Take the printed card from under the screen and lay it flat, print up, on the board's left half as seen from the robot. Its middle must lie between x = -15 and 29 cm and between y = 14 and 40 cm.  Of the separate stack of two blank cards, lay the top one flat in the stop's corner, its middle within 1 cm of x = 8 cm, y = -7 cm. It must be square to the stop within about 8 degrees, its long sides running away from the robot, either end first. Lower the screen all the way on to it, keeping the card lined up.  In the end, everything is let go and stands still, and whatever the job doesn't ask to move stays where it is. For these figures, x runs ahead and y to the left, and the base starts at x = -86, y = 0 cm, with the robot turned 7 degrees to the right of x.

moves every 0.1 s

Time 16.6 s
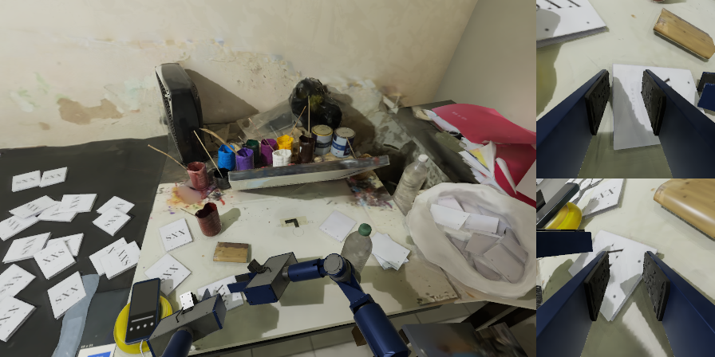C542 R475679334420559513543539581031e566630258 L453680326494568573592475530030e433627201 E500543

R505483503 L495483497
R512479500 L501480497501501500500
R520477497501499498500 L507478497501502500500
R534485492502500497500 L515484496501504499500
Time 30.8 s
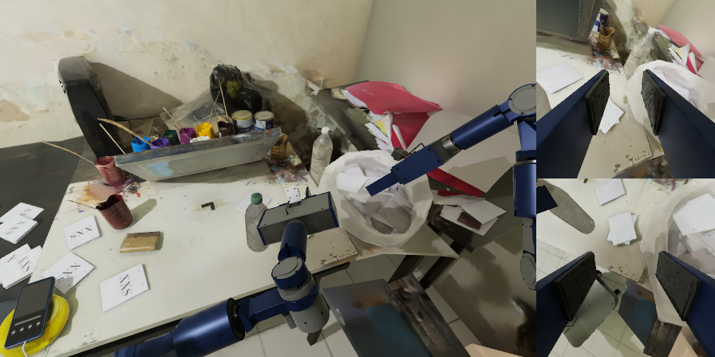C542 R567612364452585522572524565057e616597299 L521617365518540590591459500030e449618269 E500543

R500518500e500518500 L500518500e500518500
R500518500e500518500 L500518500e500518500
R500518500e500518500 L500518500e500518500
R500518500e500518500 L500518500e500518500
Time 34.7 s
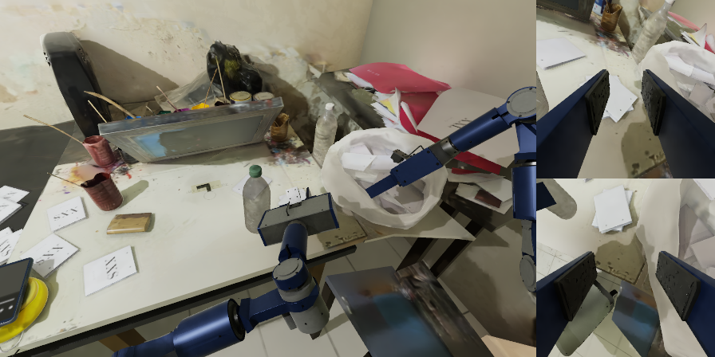C542 R567614365452585522572524565057e615598299 L521618365518540590591459500030e449618268 E500543

R483507512 L500506502500499501500
R471511520 L500510502e510502485
R463514527 L501511503500498500500e512502480
R459515528 L501513502
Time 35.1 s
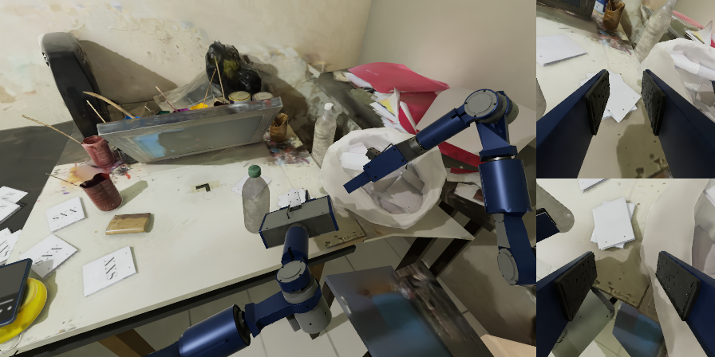C542 R554618374452585522572524565057e607596303 L521622366516540590592460502030e452618264 E500543

R460514527500499500500 L501513503500498500500
R462514526 L501513504500497500500e510499488
R464515525 L501512504e512498484
R467517522 L501513502500498500500
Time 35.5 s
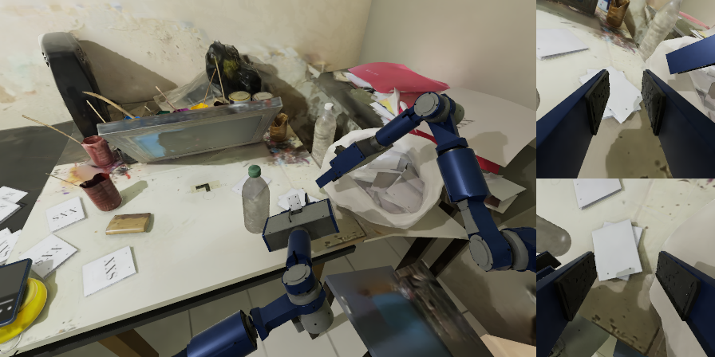C542 R539625385452585522572524566057e595591307 L521627368512540591591460505030e455618260 E500543

R469519520 L501515503
R476521515 L501514504500498500500
R482523511 L501515504500497500500e509496494
R487521507 L501512504e508496495
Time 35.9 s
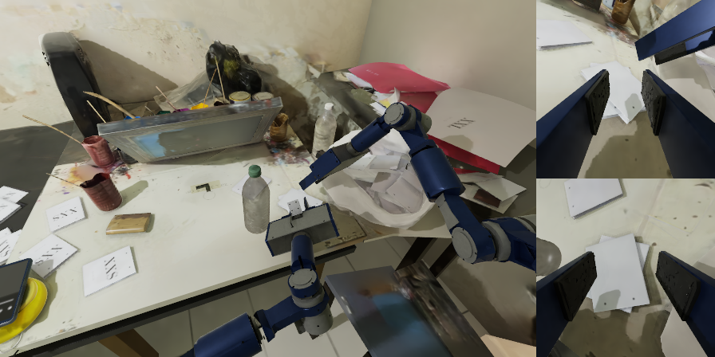C542 R529634391452585522572524566057e588588309 L522633370509540591591460508030e456617260 E500543

R493510502e494501500 L501506501e500499503
R495509503 L500506501500499500500
R496507502 L500504501
R498502500
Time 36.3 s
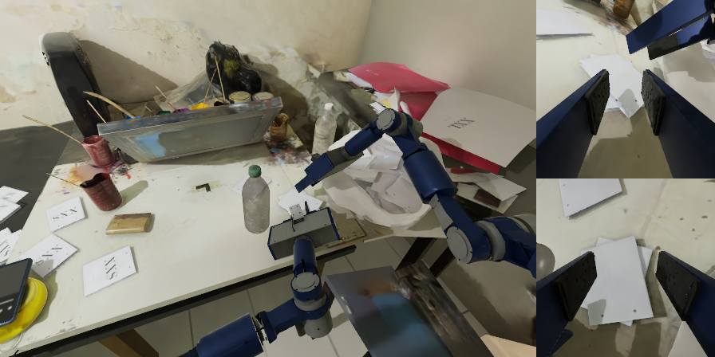C542 R527637392452585522571524566057e586588309 L522636369509541591591460509030e456616260 E500543

hold
hold
R496506502 L495504506
R491511504500501501500 L491508511500501500500
R491514503 L492513511
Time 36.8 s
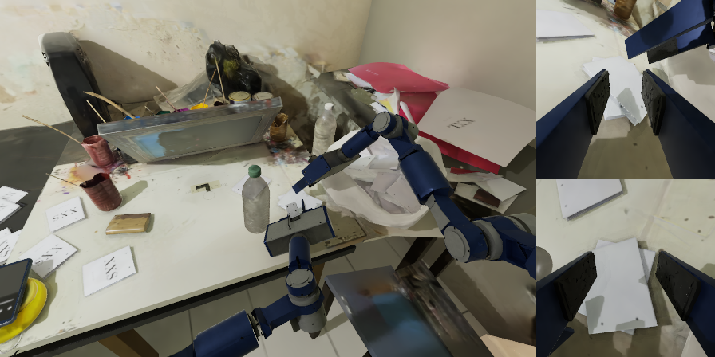C542 R525639393451585522572524565057e584588309 L520638372509540591591460509030e455617261 E500543

R493517500 L496516508500501500500
R496513499 L499512504e500501497
R498508499 L500508502e503501495
R500504499 L501504500
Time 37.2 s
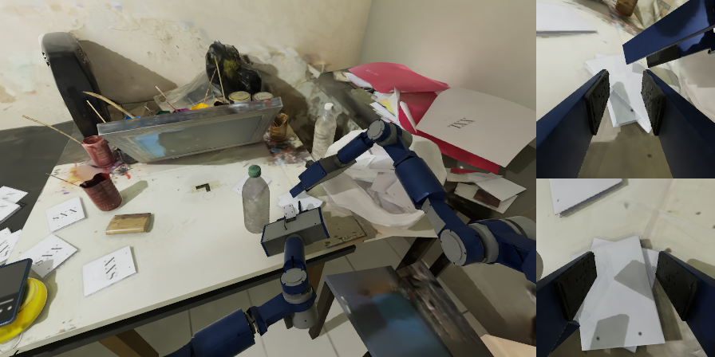C542 R524644393451584522572524565057e583589308 L519642375510540591591460508030e454618261 E500543

hold
hold
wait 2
R500502500 L502505500
R499504500 L504509501
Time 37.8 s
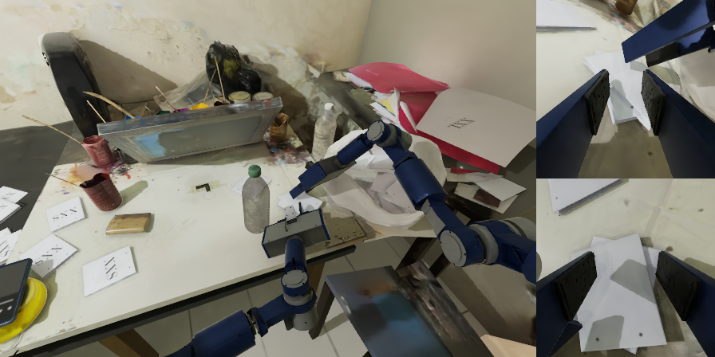C542 R524644392451584522572525565057e583589308 L520644374510540591591460508030e454617262 E500543

R499504499 L503507502
R499503498 L502503502
R499503499e500501500 L501502501e500498504
R498502498 L502501503
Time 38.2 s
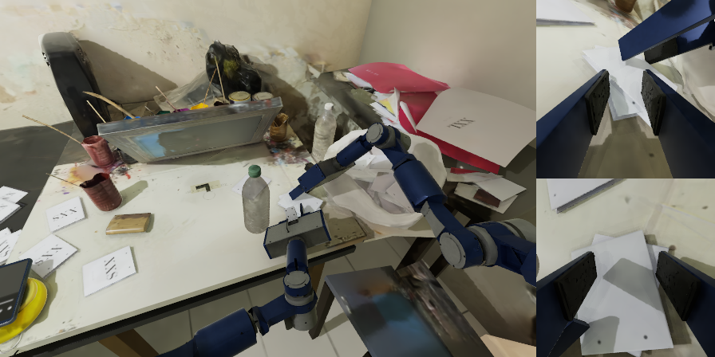C542 R523645392451584522572524565057e583590307 L520645375510540591591460508030e454616263 E500543

R498501498e499502499 L501501502e500497507
R498501497 L502501502
R498500497 L502500503
Re500501500 L502498502e501497504
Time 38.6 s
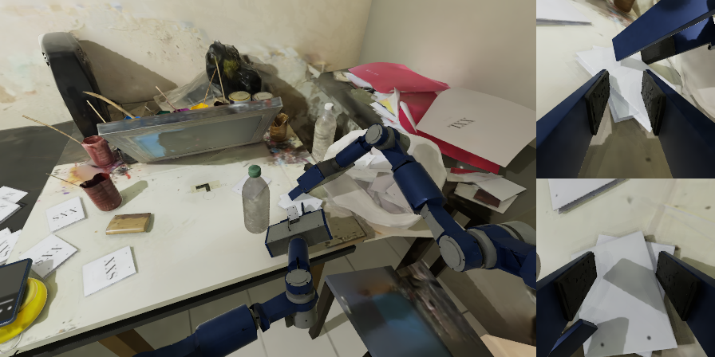C542 R523645391451584523572524565057e583591307 L521645376510540591591460508030e454616265 E500543

R500498499 L501498501
R500493497 L500493499
R499488494 L500488496
R499487492 L501487494
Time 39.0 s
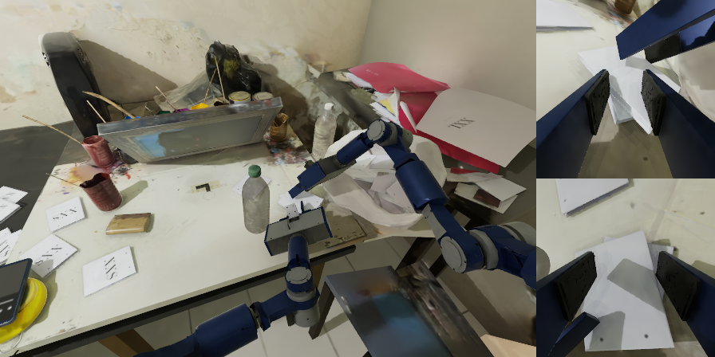C542 R523641390452584523572523565058e584592307 L521642375509541591591461509030e455616264 E500543

R499487490 L501487493
R499493494 L501492495
R499499498 L500498498e504499495
hold
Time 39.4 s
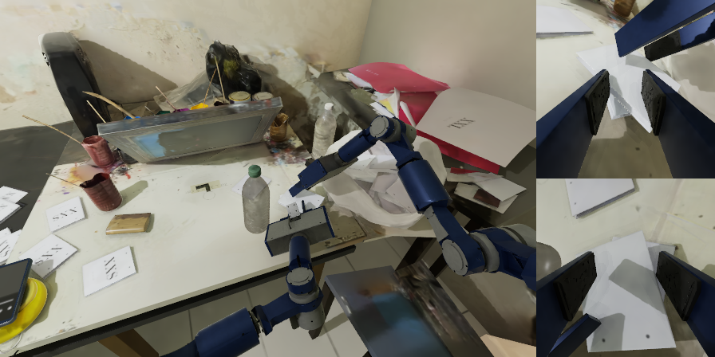C542 R523638389452584523572523565058e585593306 L521639373509541591591460508030e455616262 E500543

hold
hold
hold
R503502492500504500500 L501500494500504500500
R506503485500509500500 L502499487499509500500
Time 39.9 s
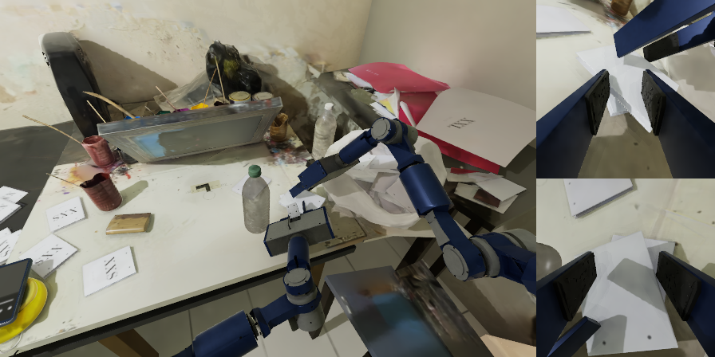C542 R524638387453584526575523561058e586597304 L521639371513541590592460505030e454618259 E500543

R509505476500513500500 L503499479499514500500
R510506471500516500500 L503500474500517499500
R508507463499519500500 L500500466500519499500e473525467
R505506457499520500500 L497502460500520499500e470524466
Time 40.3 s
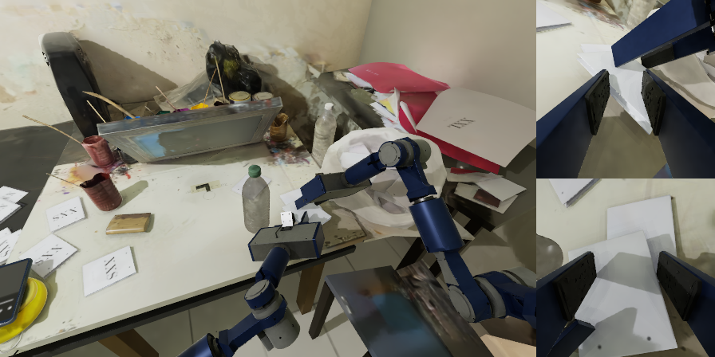C542 R528640374461584537589524539058e589611293 L521637360536541584590461481030e442628250 E500543

R497506453500517500500 L491504458499518499500
R491505453500516500500 L486505457499517500500
R480504458500511500500 L476505461499512499500
R470503463500507500500 L468506465499508499500e462512469
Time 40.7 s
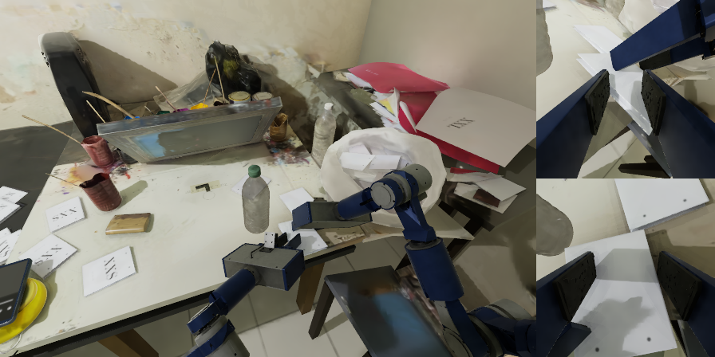C542 R523642355470585543595524520058e585620282 L513638343553541574584461462030e424636241 E500543

R463502470500504500500 L462506470500505500500e467509464
R459502474501502500500 L460506474499503500500
R456502478e465502485 L458505478
R455502480500501501500e464500486 L457505480500502500500e463500472
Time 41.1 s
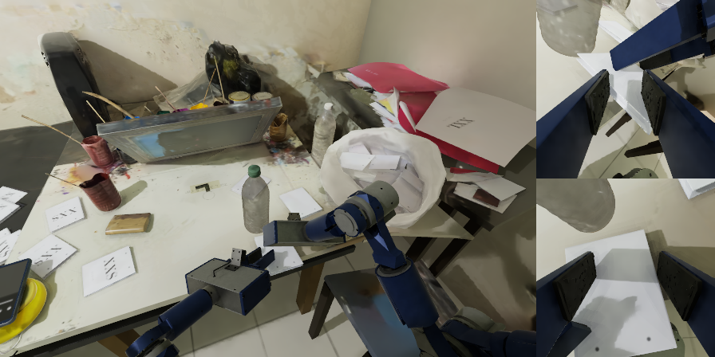C542 R506643345472585545596523516058e572622277 L496639333556541572582461458030e408638229 E500543

R454501483 L456504483e462498473
R453500486500501500500 L455504486
R452500491 L454503492499501500500
R451500495500501500500 L453503496499502500500
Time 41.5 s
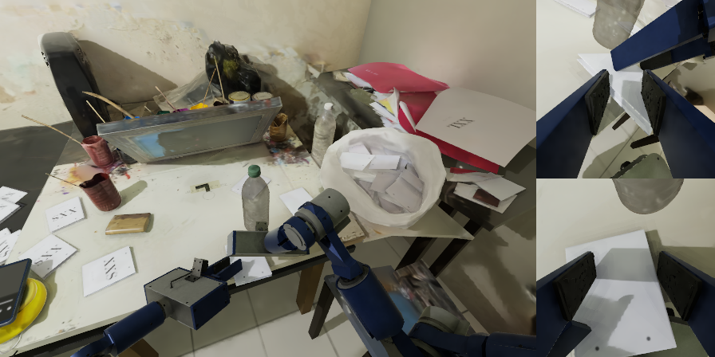C542 R487644339473585545596523514058e558618274 L477640328557541571581460457030e390635222 E500543

R452500502500502501500 L453503502500503500500
R452499507501502501500 L454502508
R456501509 L459505510500502500500
R461503509500501500500 L463508509
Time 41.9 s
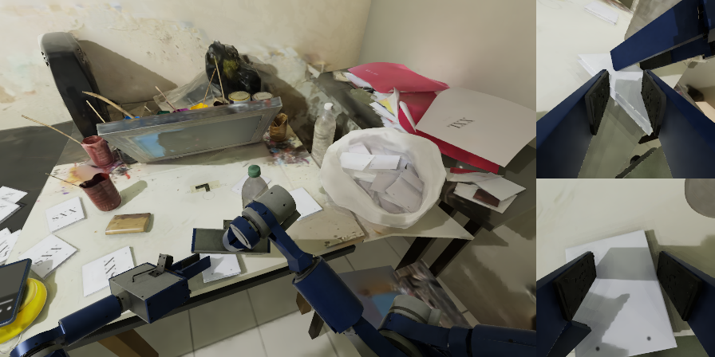C542 R468645342474585546597523512058e546609274 L458641332560540569580460454030e368627224 E500543

R476505506e481486497 L476510505
R490507503e492497495 L487511502
R497505501 L495508500
R498501501 L499503500
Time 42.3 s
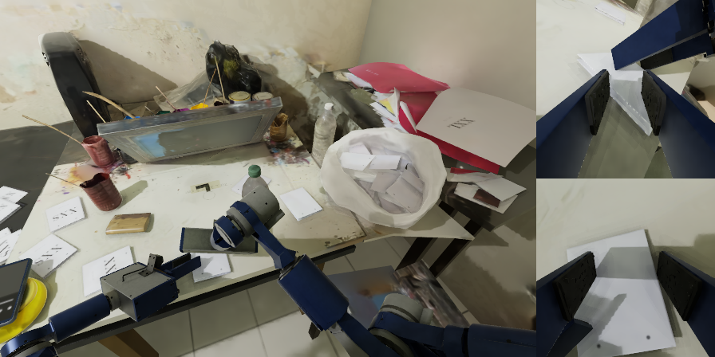C542 R464647343474585546597523512058e542606274 L454644333560540569579460454030e361623224 E500543

hold
hold
hold
R501500500 L498503499
R502500501 L497506499
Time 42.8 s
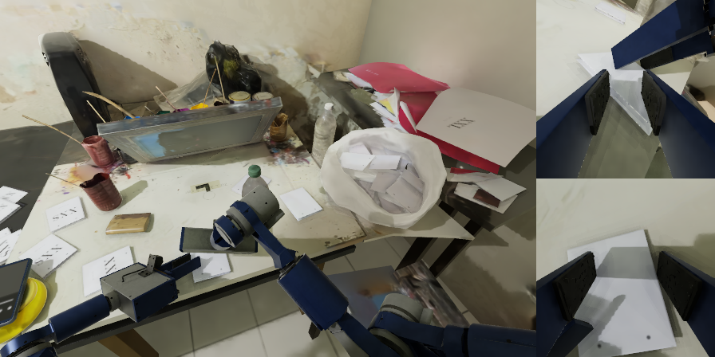C542 R464647343474585546596524512058e542606274 L453644332560540569579460454030e361623223 E500543

R506498502 L494502497
R510496502 L491497496
R510488499 L494489494
R509481496 L498481492
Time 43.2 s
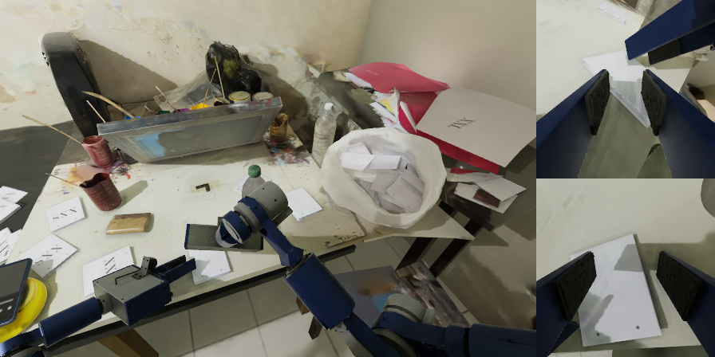C542 R467643343473585546596524511058e544608274 L451642330560540569579460454030e360622222 E500543

R522483494501502500495 L512482494498500501500
R537488494501503500495 L526488496496499503500e524521519
R548496494500504500490 L536491500496498503500
R552500495500506500491 L542494502496498503500
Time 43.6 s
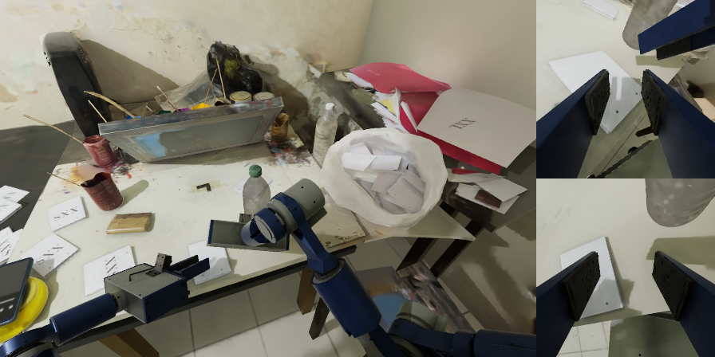C542 R482638341475584548597525506049e551614273 L463638328558547567581460458030e371629229 E500543

R555503495500506499489 L546497503496498503500
R557504495500506499491e526522488 L548498504495498503500
R559505495500506499488e526521486 L548499504495498503500
R559505495500506500490 L548498504495498503500e577510514
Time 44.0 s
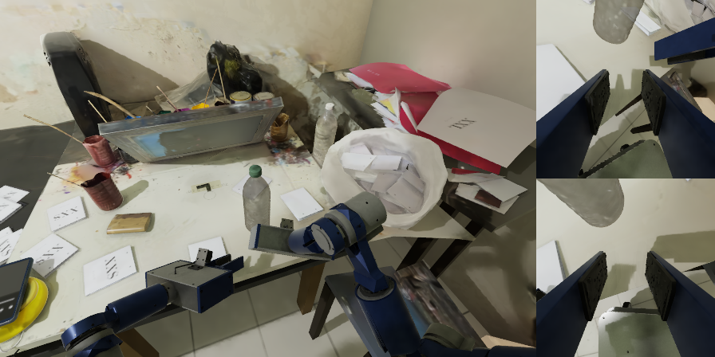C542 R506639339479584550597525498035e562622269 L483638329553555564584461463030e396637240 E500543

R545503496500505500492 L537498503496498502500e567505502
R532503497500503499495 L527498502496498501500
R516502499 L513500501
R506501500 L504499501e510500497
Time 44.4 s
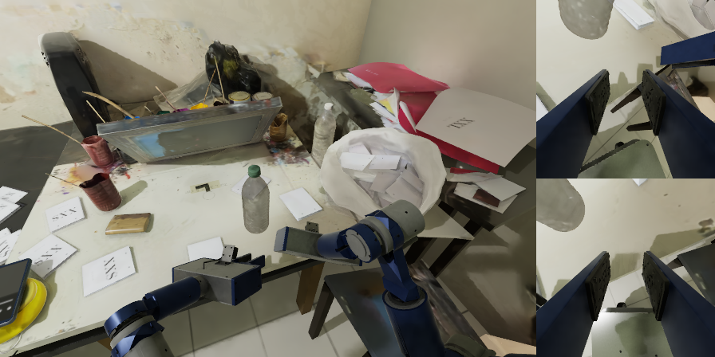C542 R517640338482584550597525494030e568626267 L492638329551559562586462466030e414638242 E500543

Le504501494
hold
B501501505
B502502511
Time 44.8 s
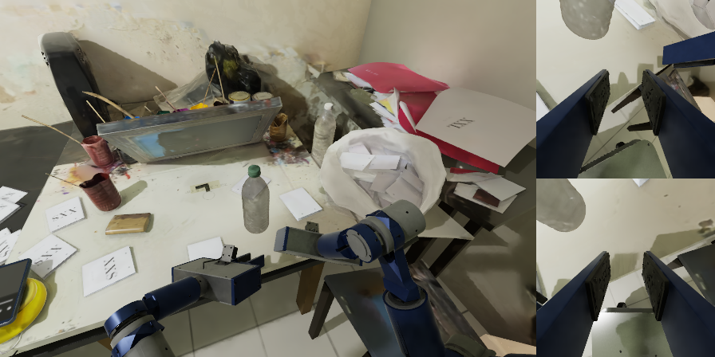C542 R517640338482584550597525494030e568626267 L492638330551559563586462466030e414638241 E500543

B503503516
B503504519
B504505520
B504506520
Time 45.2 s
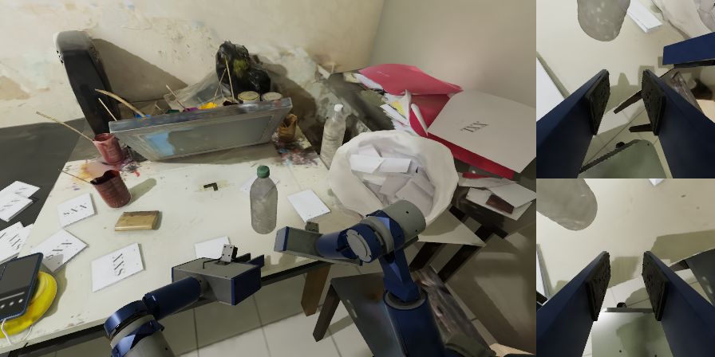C542 R517640338482584550597524494030e568626267 L492638330551559563586462466030e414638241 E500543

B504506520
B504506520
B504506520
B504506520
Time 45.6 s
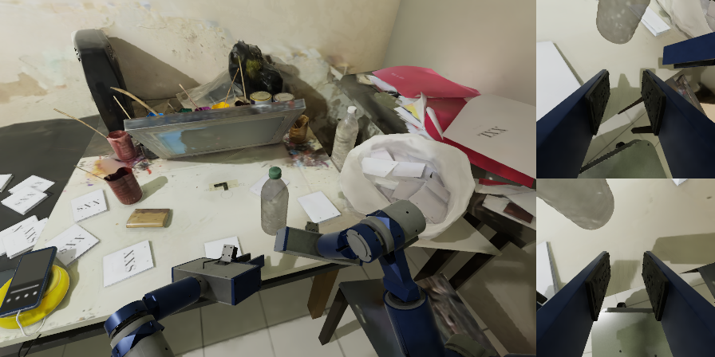C542 R517640338482584550597524494030e569626267 L492638330551559563586462466030e414638241 E500543

B504506520
B504506520
B504506520
B504506520
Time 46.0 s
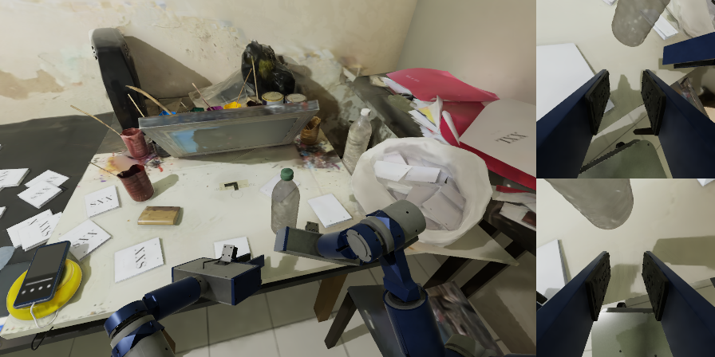C542 R517640338482584550597524494030e569626267 L492638330551559563586462466030e415638241 E500543

B504506520
B504505520
B504505520
B504505520
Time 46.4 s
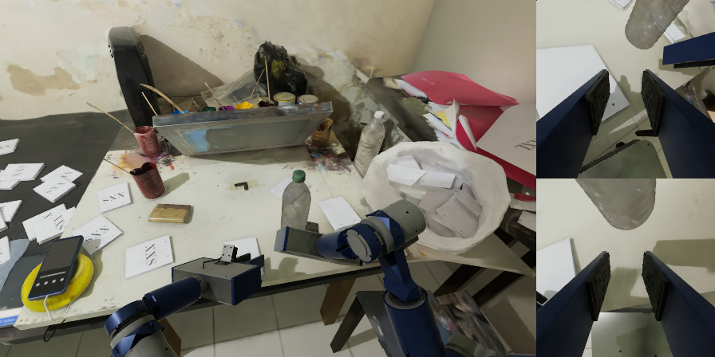C542 R517640338482584550597524494030e568626267 L492638330551559563586462466030e414638241 E500543

B504506520
B505506520
B505506520
B505506520
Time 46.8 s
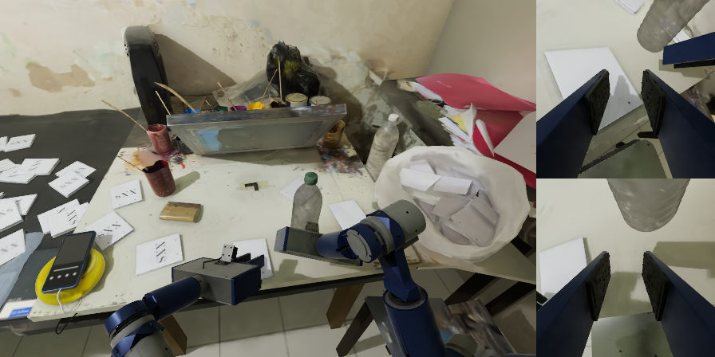C542 R517640338482584550597524494030e568626267 L492638330551559563586462466030e414638241 E500543

B504506520
B504506520
B504506520
B504506520
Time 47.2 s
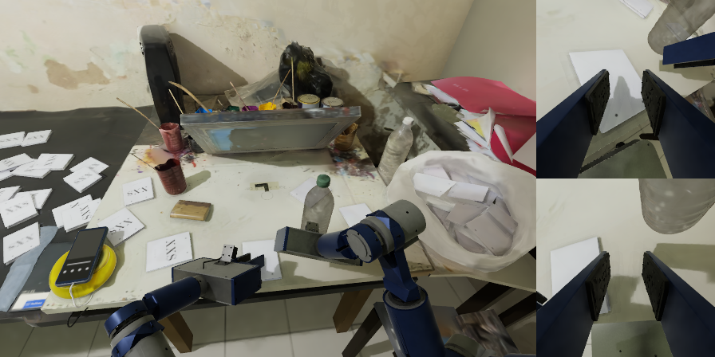C542 R517640338482584550597524494030e569626267 L492638330551559563586462466030e415638241 E500543

B504506520
B504505520
B504505520
B505505520
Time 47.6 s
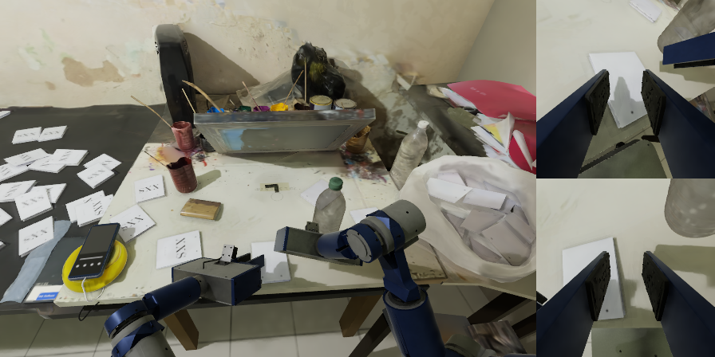C542 R517640338482584550597524494030e569626267 L492638330551559563586462466030e415638241 E500543

B504504515
B503503509
hold
hold
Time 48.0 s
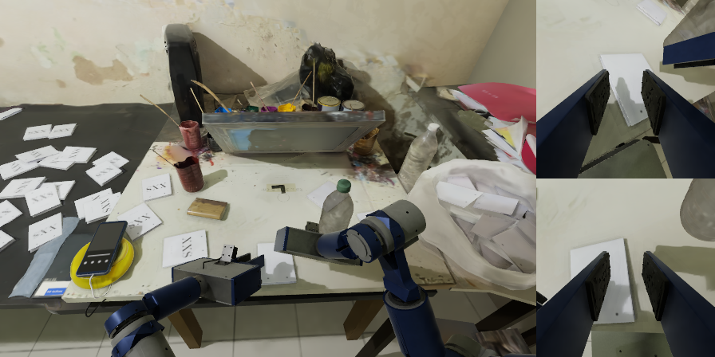C542 R517640338482584550597524494030e569626267 L492638330551559563586462466030e415638241 E500543

hold
hold
R496506505 L502504505501499500500
R491510510500498500500 L504508510501497500500
R491514508 L505514508e514500484
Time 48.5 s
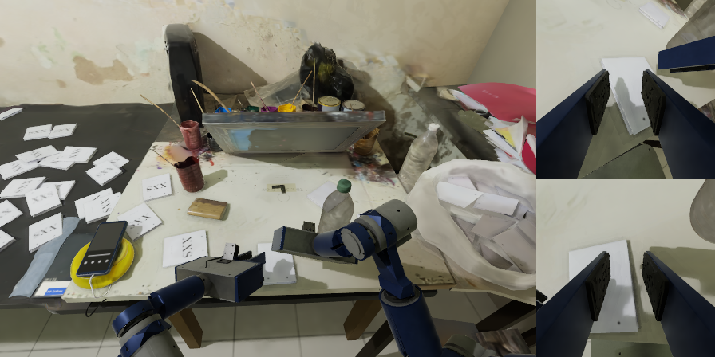C542 R515642340481584550597524495030e569626267 L493640332550558565587462467030e416638240 E500543

R493516505 L505516505e515500479
R496513502 L503513502
R499508500 L501508500
R500504500 L501504500e505500492
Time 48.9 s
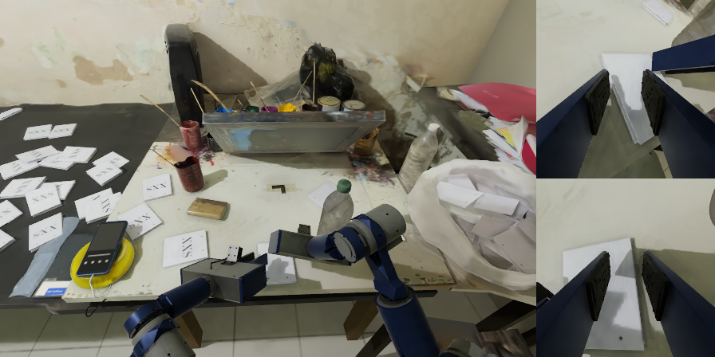C542 R514646341481585550597524496030e569627266 L494644333549558565587462468030e419638235 E500543

R500502500 Le506500493
hold
hold
hold
R497504500 L503505499
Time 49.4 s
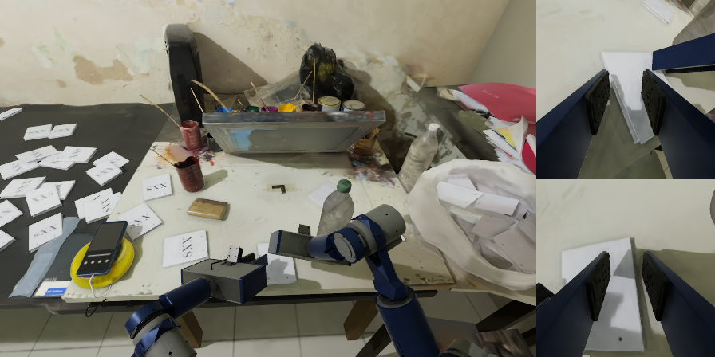C542 R514647341481585550597524496030e569627266 L495644333549558565587462468030e421637234 E500543

R495507500 L506509499
R494505500 L506507500e511498488
R494502500 L506503500e515497488
R500500500 L500500500 B500500500
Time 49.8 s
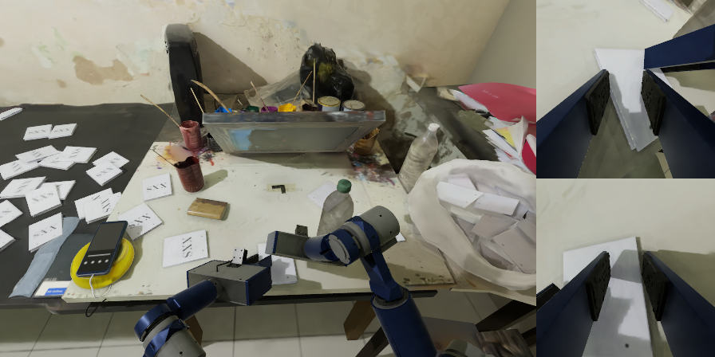C542 R512648341481584550597524496030e568627265 L497646334549557565587462468030e424637231 E500543

R500500500 L500500500
R498502500
R498502500
R498502498
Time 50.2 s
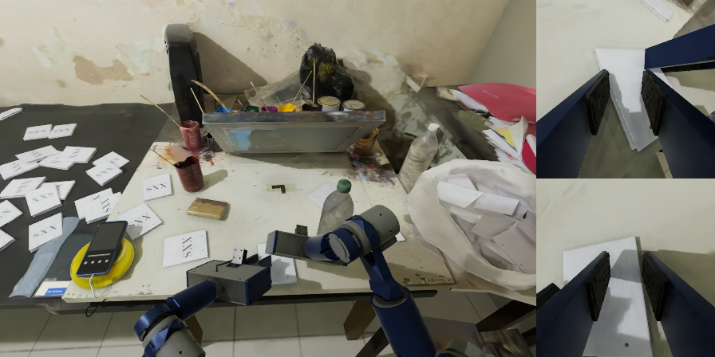C542 R512648341481585550597524496030e568627265 L497646334549558565587462468030e425637230 E500543

R497503497 L501501499
R498500498 L502499499
R498498499 L502498500e515497491
R498491501 L501491501e519495493
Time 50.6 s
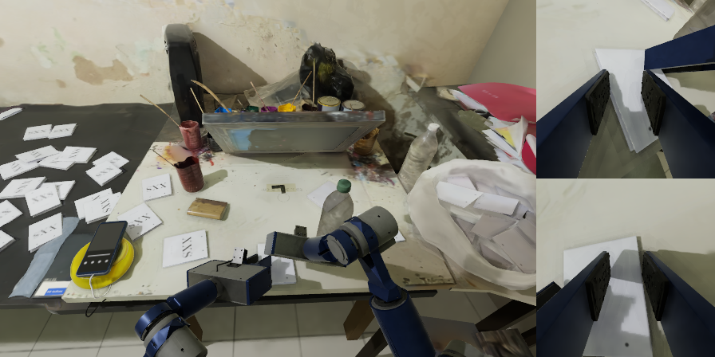C542 R512647341482585550597524495030e567626266 L497646333548559565587463468030e427636230 E500543

R498485502 L501485501
R497482503 L501482503
R497481504 L502481505
R498488503 L502489503e513496502
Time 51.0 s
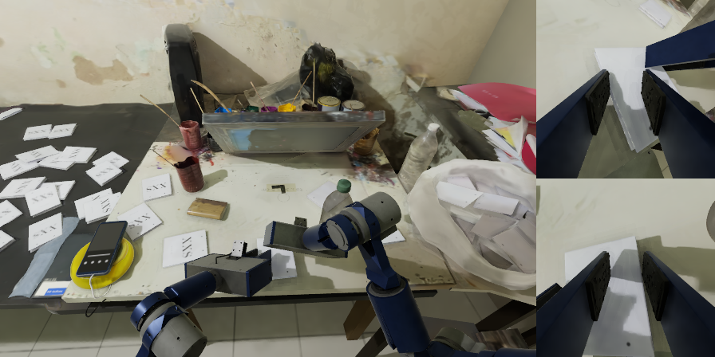C542 R512641342482585550597523495030e564624269 L496639335548559565588463469030e432634231 E500543

R499496501 L501496501e508498497
hold
hold
hold
R493500508 L496500509
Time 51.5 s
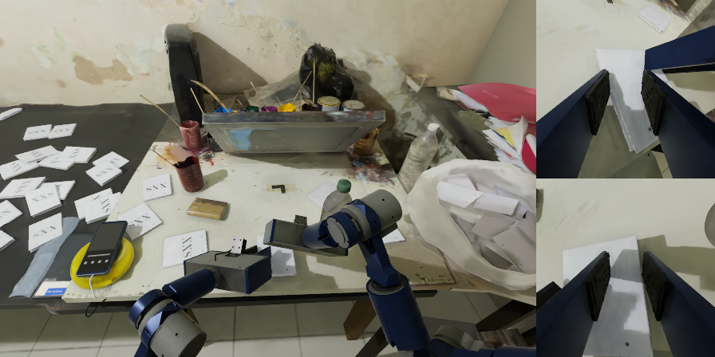C542 R511640343482585550597523495030e564622270 L496639336548559565587463469030e434634232 E500543

R488501517500499500500 L491500518500499500500
R484500526 L487499526
R482500531 L485500531
R483499537 L486499537
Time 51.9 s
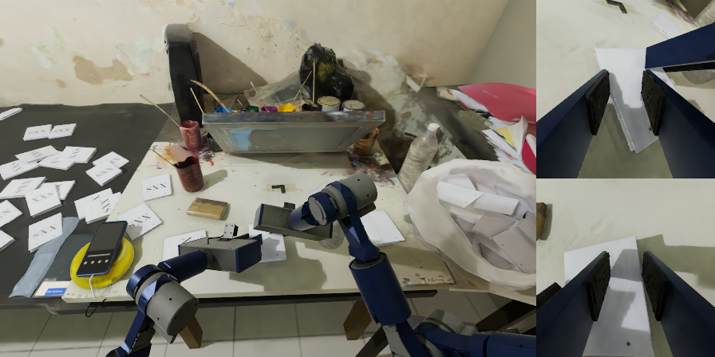C542 R505640354482585550597523496030e559617276 L490639347547559565588463470030e433634241 E500543

R484500541 L487500541
R487500544500499501500 L490500545500499499500
R490500545 L492500546
R494501546 L496501546
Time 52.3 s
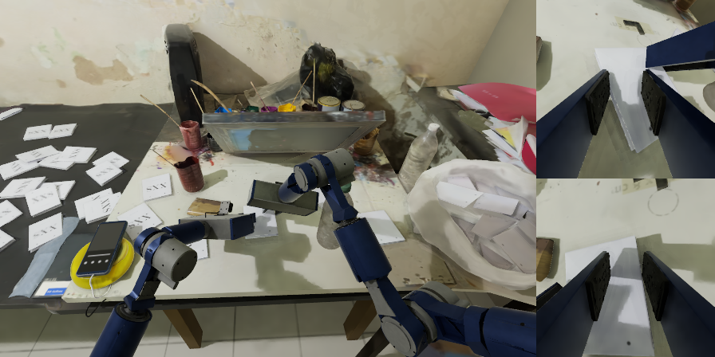C542 R501641373481585549597523497030e556607285 L486640365547559566588462471030e431631255 E500543

R496502546500499500500 L498502546
R503505541 L505504541
R509507536e500482515 L511506537501499500500
R512509527e502489511 L514508528
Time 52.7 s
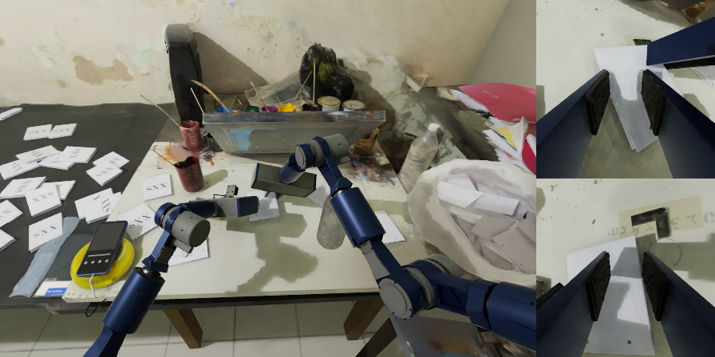C542 R503643390481585550597523498030e555598293 L488643382546559566588463471030e431627267 E500543

R512510520 L514508521
R509511511 L508509512
R505511505 L502509506
R502507502 L501506502
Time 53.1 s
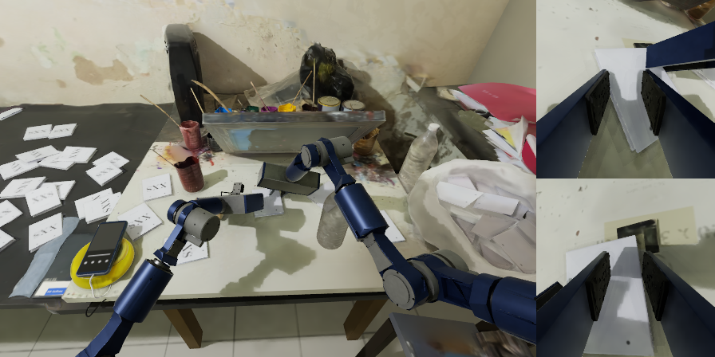C542 R506647394481585550597523498030e557597295 L491646387547558567588463471030e432625271 E500543

R500503500 L501502500
hold
hold
R501500501 L501501502
R502500503 L502501503
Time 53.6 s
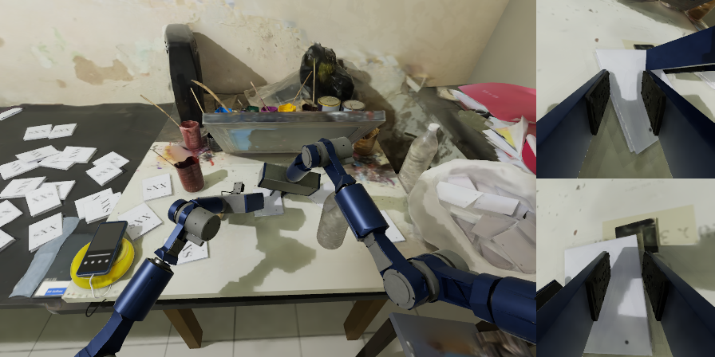C542 R506647394481585549597523498030e557597296 L491646387546558567588463471030e432624271 E500543

R506499502 L497499501
R509498501 L491497500
R507488501 L492489499
R506480500 L495481499
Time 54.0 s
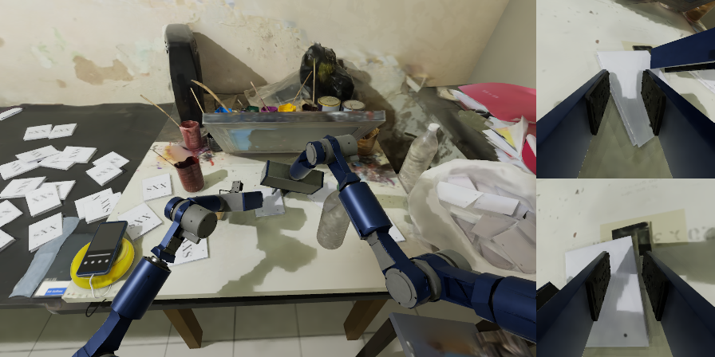C542 R508644394480585549597524498030e558597296 L490643386547558566588462471030e431625271 E500543

R500470494503498499500 L494482493501501502500
R494463488505497498500 L492484486503501503500
R490459483505496497500 L490487481504501504500
R489456481506495496500 L488492478503500505500
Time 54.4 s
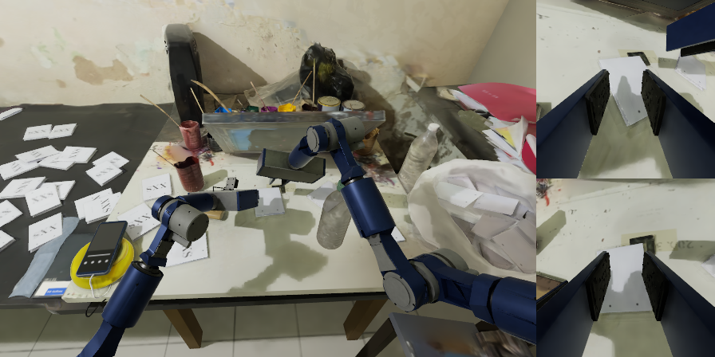C542 R505628389479582553598522504030e556597295 L487636380546557568589466468030e430626268 E500543

R488453479507494496500 L488492476504500506504
R487452478507494497500 L488492474505501506500
R485449477507494496500 L487493472504501506505
R484446476508493496500 L486493471504500507500
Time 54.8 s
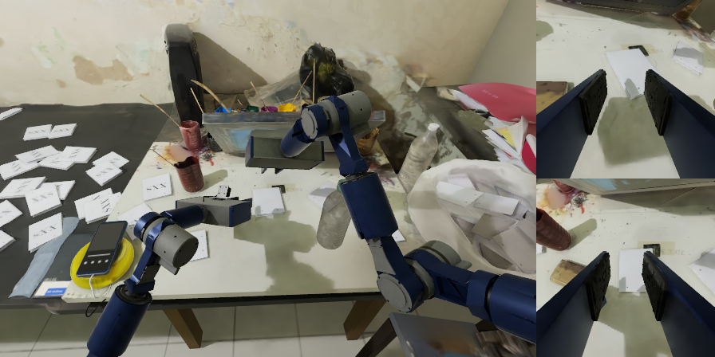C542 R499607379478578559598516515030e553593295 L482632369542557571591476466036e428631260 E500543

R484441480509493496500 L485491470505500507508
R485439485509493495500e482474503 L484491468506501507507e486511479
R486437501509493495500e483464507 L484491468506501507514e485510480
R488438515508493496500 L484492468505501507512
